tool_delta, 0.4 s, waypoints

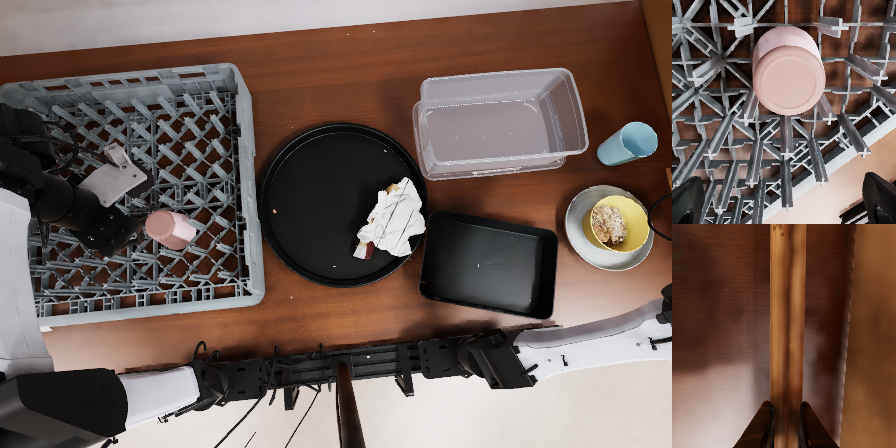R 727 736 137, 33 91 26, 93 -36 7, 13. L -351 584 111, 0 100 -1, 78 -1 -62, 77. Camera 778, 0 98 19, 100 0 0

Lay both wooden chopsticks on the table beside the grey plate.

R498478520507503499495 L500500500500500500501
